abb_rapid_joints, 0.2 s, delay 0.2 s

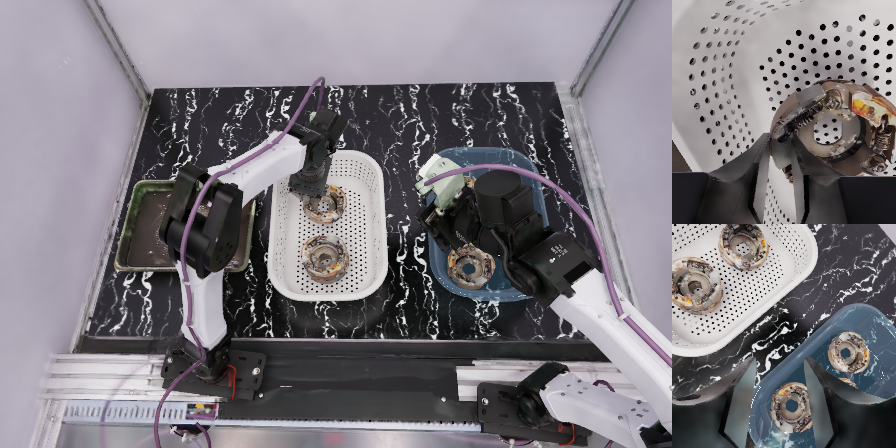R joints 41 62 61 -28 -5 -18, 251 -78 271, 60 63 -49, 79 -56 24, 41. L joints -24 113 86 -47 -14 -15, 379 175 79, 34 12 -93, -9 -98 -16, 18. Camera -161 -2 973, 47 10 -88, 13 -99 -4
T_ROB_R: MoveAbsJ [41.0,61.8,60.6,-28.4,-4.8,-18.3], vmax, fine, tool0;
T_ROB_R: g_MoveTo 41.4;
T_ROB_L: MoveAbsJ [-24.1,112.7,85.7,-47.5,-14.5,-15.4], vmax, fine, tool0;
T_ROB_L: g_MoveTo 18.0;

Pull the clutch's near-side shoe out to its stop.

T_ROB_R: g_MoveTo 40.9;
T_ROB_L: MoveAbsJ [-25.2,108.5,94.2,-53.1,-11.2,-10.8], vmax, fine, tool0;
T_ROB_L: g_MoveTo 0.0;
